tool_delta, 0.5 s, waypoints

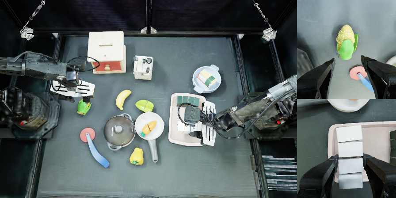R 166 817 234, -48 87 7, 14 -1 99, 37. L -262 813 342, 0 100 1, 99 0 -11, 46. Camera 900, 1 92 40, 100 -1 0

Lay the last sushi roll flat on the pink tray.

R487497525500499500489 L500499501499500501499
